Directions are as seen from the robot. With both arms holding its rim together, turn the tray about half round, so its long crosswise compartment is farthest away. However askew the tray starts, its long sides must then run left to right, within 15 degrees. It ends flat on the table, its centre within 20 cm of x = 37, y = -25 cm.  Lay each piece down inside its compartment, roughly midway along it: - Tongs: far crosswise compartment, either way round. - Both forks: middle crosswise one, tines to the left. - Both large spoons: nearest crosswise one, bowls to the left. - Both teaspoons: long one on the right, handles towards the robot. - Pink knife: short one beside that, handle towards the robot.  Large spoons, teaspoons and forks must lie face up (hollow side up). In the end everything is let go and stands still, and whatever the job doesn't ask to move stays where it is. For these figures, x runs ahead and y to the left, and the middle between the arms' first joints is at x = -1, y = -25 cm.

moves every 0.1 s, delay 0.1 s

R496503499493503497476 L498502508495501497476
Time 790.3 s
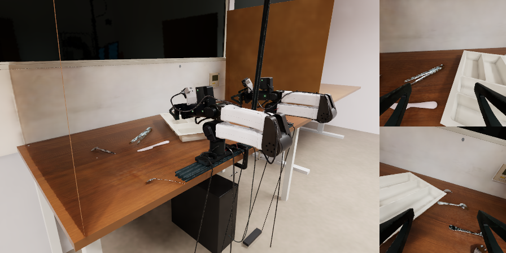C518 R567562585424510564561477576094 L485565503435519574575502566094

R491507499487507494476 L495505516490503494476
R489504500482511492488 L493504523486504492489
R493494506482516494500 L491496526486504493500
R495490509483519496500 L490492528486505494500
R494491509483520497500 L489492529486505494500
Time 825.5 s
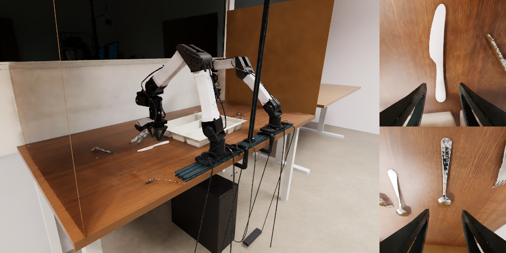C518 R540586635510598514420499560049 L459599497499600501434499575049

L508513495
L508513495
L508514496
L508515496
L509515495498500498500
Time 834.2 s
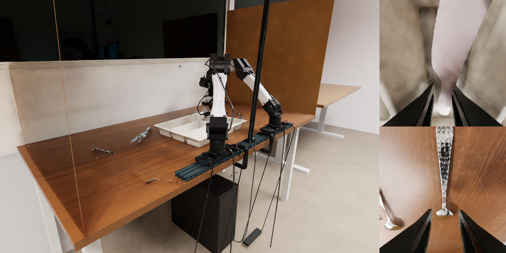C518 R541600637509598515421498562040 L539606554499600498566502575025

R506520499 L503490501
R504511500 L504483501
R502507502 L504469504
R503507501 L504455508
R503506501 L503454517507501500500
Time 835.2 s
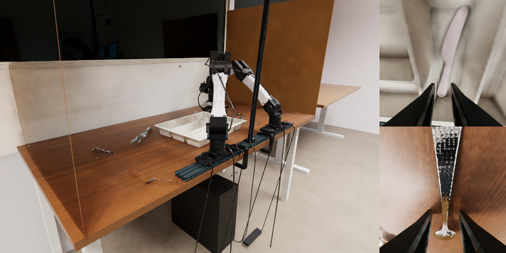C518 R542609637510599514422499562040 L540595552500600491567507574025

L501463509508500500500
L501463509508501500500
L501464510509501500500
L501464510509500500500
L500464509509500500500
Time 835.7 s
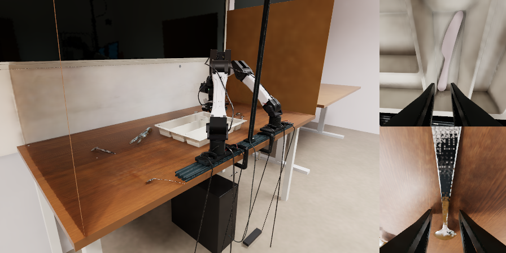C518 R542609638510598514422499562040 L540591552500600492567506574025

L500464509509500500500
L500466508509500500500
L500469509509500500500
L500471509508500500500
L500473508508500500500
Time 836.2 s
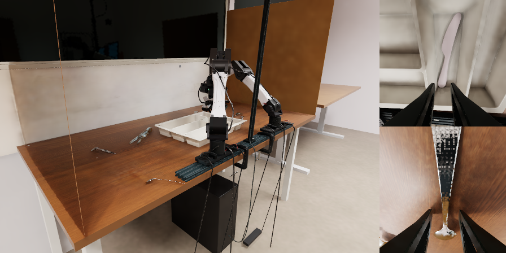C518 R542609638510598514422499562040 L540588552500600492567506574025

L500474509508500500500
L500475508508500500500
L500477507507500500500
L500485504504500500500
L500495502
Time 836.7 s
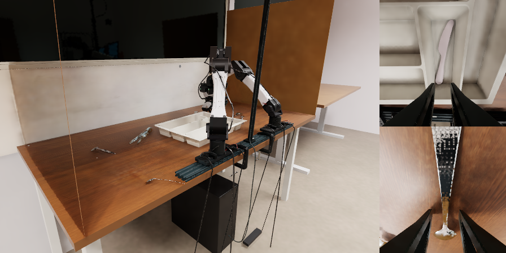C518 R542609638510598514422499562040 L540582554501600499567500574025

hold
L500503499
L499503499
L499503499
L499503499
L499503500
L499503500
L499503500
L499503500
L499503500
L499503500
L500502500
L500502500
L500502500
L500502500
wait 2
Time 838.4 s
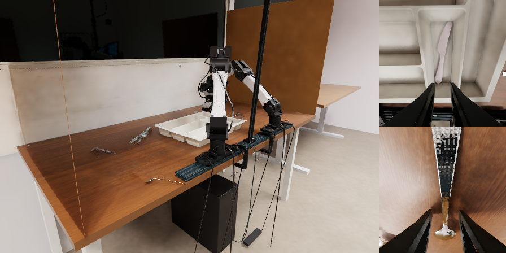C518 R542609638510598514422499562040 L540581554500600499568500574025

hold
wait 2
R501500500500500500460 L500500500500500500537
R501500500500500500460 L500500500500500500537
R499500500500500500484 L500500500500500500517
R498499499500500501493
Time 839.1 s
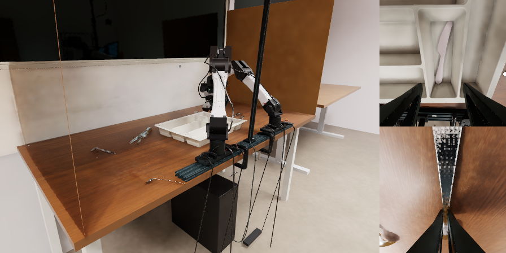C518 R543609638511598514422500563008 L540581554500600499568500574061

R498499499500500501494
R498499499500500501493
R498488499 L496494497507504501500
R498477499 L492489494514509502500
R497463499 L489483488518512502500
R493448502502500503493 L487474486520514503500
R487448507504500506493 L488477489515511503500
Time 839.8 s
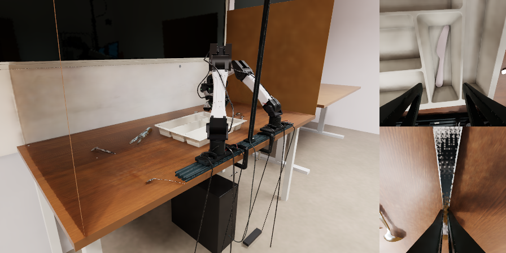C518 R546606635515598509422506563008 L539580553500599512572492569061

R485446499502500509493 L488483488513511503500
R484445488499500511493 L487488489514511503500
R484445485499500512493 L486488487513511503500
R479440481498500516493 L486483487514511503500
R478439476497500517493 L487483488515512503500
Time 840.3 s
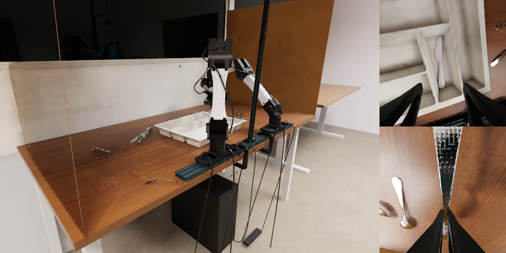C518 R545597631514599502422509562008 L536574551501595532581481556061

R478444475496500517493 L488486488514511503500
R477448469495500517493 L489486488515512503500
R476452462492499518493 L490486487516513503500
R478457465493499516493 L492489487513512502500
R480460460491499516493 L493488487513513502500
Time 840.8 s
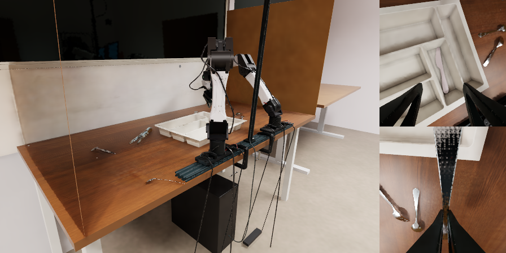C518 R542585622500600491422506563008 L531569548501586551587474542061

R481463455489499516493 L493488487515514502500
R483466460491499514493 L495490488513512502500
R482463458490499515493 L496488487514513502500
R482462454489499516493 L495488488516515502500
R484464459490499514493 L496491488513513502500
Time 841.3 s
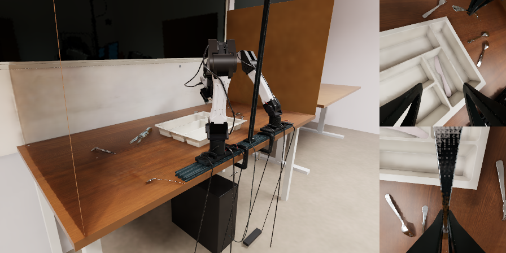C518 R538579609488597478422505562008 L527564546506575566592470526061

R483462457489499515493 L498489487514515502500
R483462454488499516493 L499489487516516502500
R485465459490499514493 L500491488514514502500
R484463457489499516493 L502489488515515502500
R483462454487500516493 L501489487516516503500
